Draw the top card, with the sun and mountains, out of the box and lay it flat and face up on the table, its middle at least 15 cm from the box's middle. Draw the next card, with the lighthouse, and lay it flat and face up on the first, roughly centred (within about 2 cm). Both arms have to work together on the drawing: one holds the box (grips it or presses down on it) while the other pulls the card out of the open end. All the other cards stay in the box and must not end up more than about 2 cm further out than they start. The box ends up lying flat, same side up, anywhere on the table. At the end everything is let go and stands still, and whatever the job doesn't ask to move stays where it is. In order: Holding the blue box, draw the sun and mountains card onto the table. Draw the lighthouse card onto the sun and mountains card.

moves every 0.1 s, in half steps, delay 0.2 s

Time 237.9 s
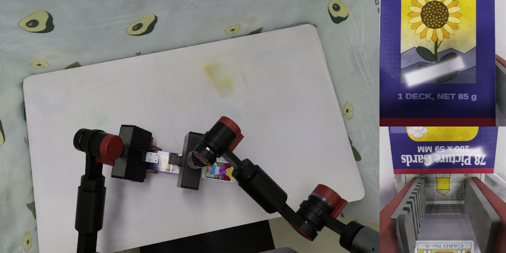C578 R495739269484599502516500599026e565685232 L475742272543590493485500401061e444690208

R498500500500500500540
R500500498500500500535
R500500498500500500523
R500500500500500500511
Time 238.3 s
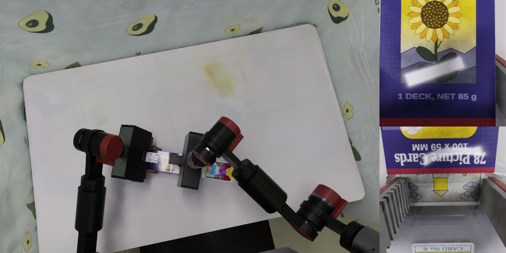C578 R496740269485599503516500599053e565685232 L475742272543590493484500401061e444690208

hold
hold
hold
R502502498
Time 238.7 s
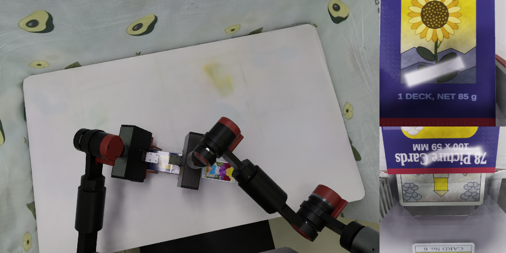C578 R496740269485599503516500599070e565685232 L475742272543590493484500401061e444690208

R504504499
R504504499
R504502501
R504502499
R504504499
R504504499
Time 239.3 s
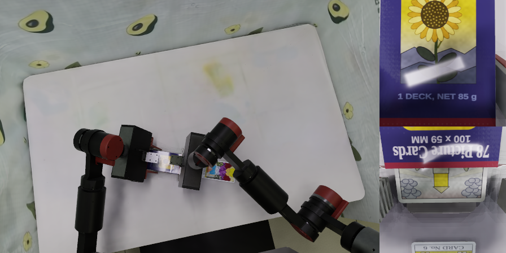C578 R497741269485599503516500599070e565685231 L475742272543590493484500401061e444690208

R504502501
R504502499
R504502499
R504504499
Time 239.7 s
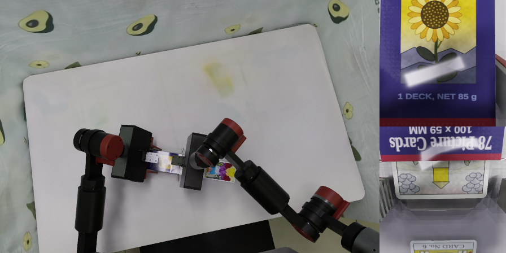C578 R497741269485599503516500599070e566686231 L475742272543590493484500401061e444690208

R504504499
R504502499
hold
R500500500500500500493
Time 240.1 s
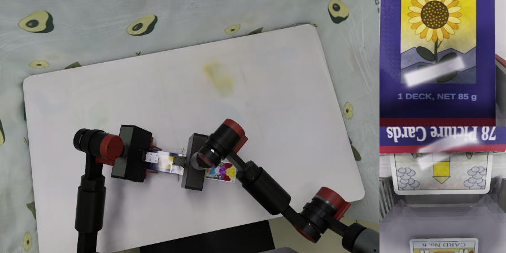C578 R498742269485599503516500599070e567686231 L475742272543590493484500401061e444690208

R500500500500500500493
hold
hold
hold
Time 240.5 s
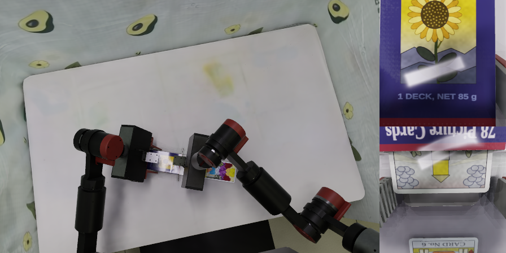C578 R498742269485599503516500599065e567687230 L475742272543590493484500401061e444690208

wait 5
R500502498
R501502494500498500500
R503502496500498500495
R500500500500500500495
R500500500500500500495
R500500500500500500495
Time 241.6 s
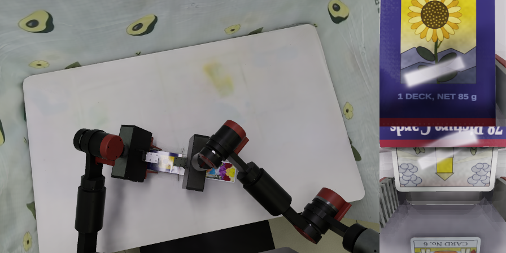C578 R499742268485599503516500599063e568687230 L475742272543590493484500401061e444690208

R500500500500500500495
R500500500500500500495
R500500500500500500495
R500500500500500500495
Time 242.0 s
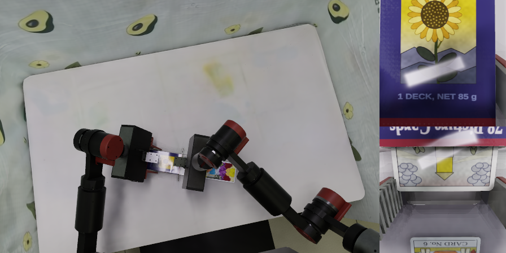C578 R499742268485599503516500599057e568687230 L475742272543590493484500401061e444690208

R500500500500500500495
R500500500500500500495
R500500500500500500495
R500500500500500500495
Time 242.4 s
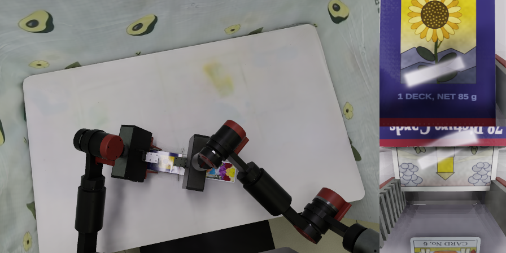C578 R499742268485599503516500599053e568687230 L475742272543590493484500401061e444690208

R502494500500500500509
R502490498
R507492497
R513494498
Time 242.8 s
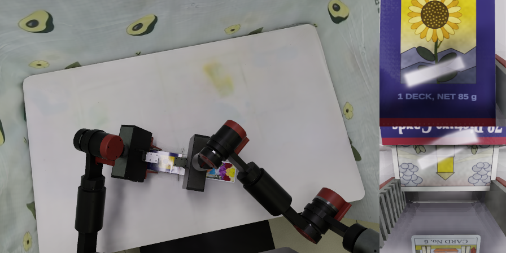C578 R499741268485599502516500599053e568687230 L475742272543590493484500401061e444690208

R521498498
R525500497
R527502495
R527502495
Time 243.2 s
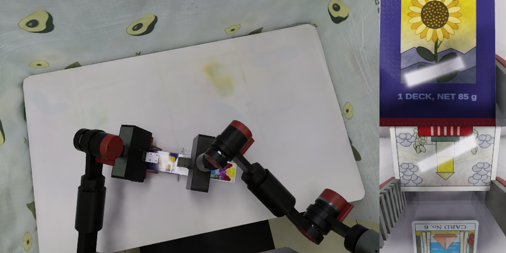C578 R502740268485599503515500599053e570688229 L475742272543590493484500401061e444690208

R527502495
R527500495
R523500496
R523502496
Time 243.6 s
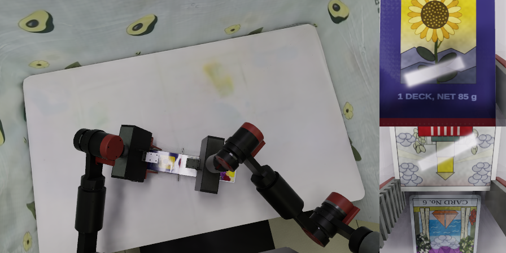C578 R508740267485599503515500599053e574691228 L475742272543590493484500401061e444690208

R526502495
R529502496
R527500495
R527500495
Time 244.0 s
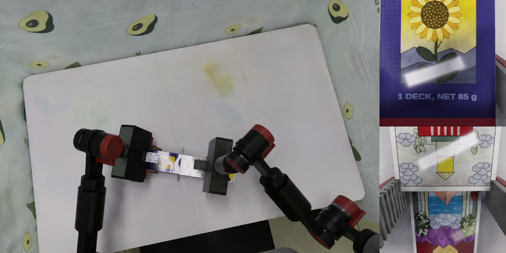C578 R513740266485599503515500599053e578693226 L475742272543590493484500401061e444690208

R529502496
R523502496
R521502496
R525502497
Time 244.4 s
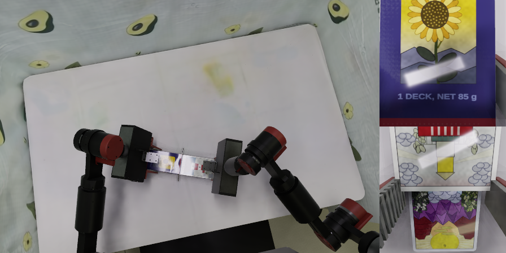C578 R519740265485599503515500599053e582694225 L475742272543590493484500401061e444690208

R525502497
R523502496
R521502498
R519502498
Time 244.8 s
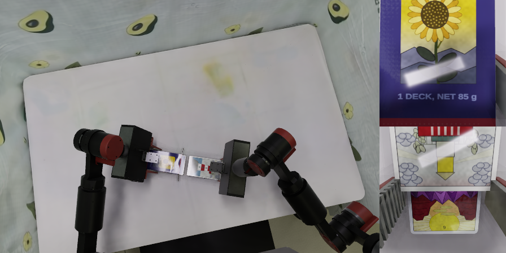C578 R524741264485599503515500599053e586696223 L475742272543590493484500401061e444690208

R515502497
R515502497
R513502498
R511502498
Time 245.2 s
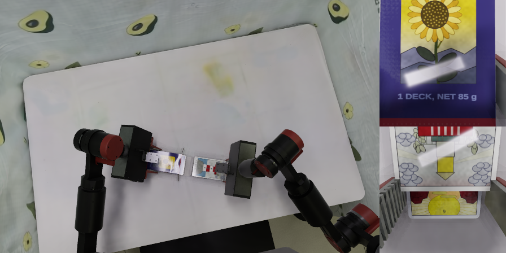C578 R528741264485599503515500599053e589697222 L475742272543590493484500401061e444690208

R509502498
R508502500
R508502500
R509504498
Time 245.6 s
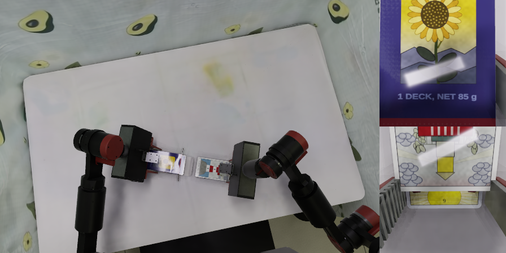C578 R530741264485599503515500599053e591697222 L475742272543590493485500401061e444690208

R509504498
R506502499498500498500
R506502499
R504502499
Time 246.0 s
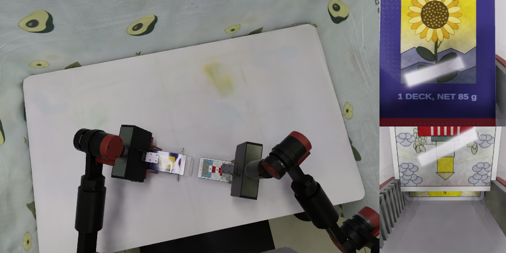C578 R532742263485599502515500599053e592697221 L475742272543590493485500401061e444690208

R504502499
R504502501
R504502501
R504500499
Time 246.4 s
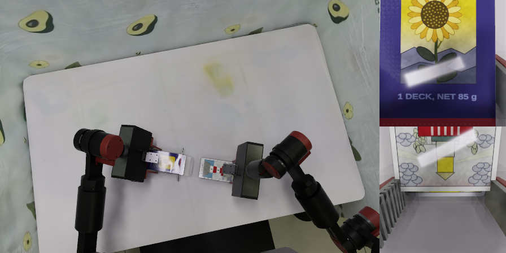C578 R533742263486599502515500599053e592698221 L475742272543590493485500401061e444690208

R504502499
R504504499500500498500
R504502499
R502502500
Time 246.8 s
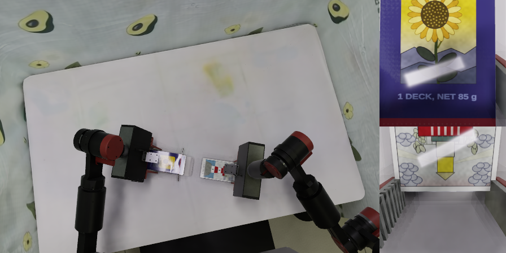C578 R534743263486599502515500599053e593698221 L475742272543590493485500401061e444690208

R504504501500500498500
R504504499
hold
hold
hold
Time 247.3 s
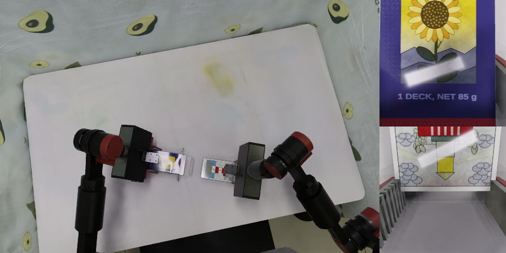C578 R534743263487599502515500599053e593698221 L475742272543590493485500401061e444690208

hold
hold
R500500500498500498517 L500500500500500500514
R500500500498500498517 L500500500500500500510
R500500500500500500510 L500500500500500500505
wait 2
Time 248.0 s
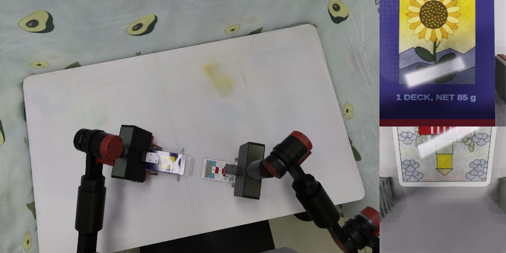C578 R535744263488599502515500599070e593698221 L475742272543590493484500401070e444690208

hold
R502488500 L498488500
R502476500 L498476502
R500472502 L496474501
R500472500 L496472501
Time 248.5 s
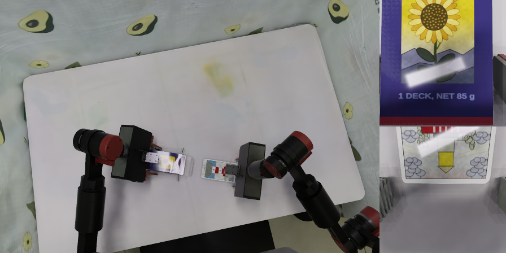C578 R535742262488599501515500599070e593698221 L475741272543590494484500401070e444690208

R500476500 L498476500
R500476500 L496476501
R500474500 L494474501
R500472500 L493472503
